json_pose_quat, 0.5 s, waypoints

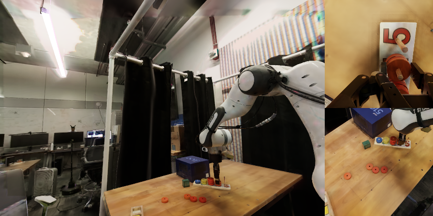R 574 -130 36, 0 0 -100, -68 74 0, 36. Camera -84 503 379, 90 -40 14, -40 -92 -5
{"arm": {"position": [0.574, -0.130, 0.036], "rotation": [0.000, 0.363, -0.932, 0.000], "gripper": 0.036}}

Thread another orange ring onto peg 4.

{"arm": {"position": [0.573, -0.131, 0.035], "rotation": [0.001, 0.363, -0.932, 0.000], "gripper": 0.054}}
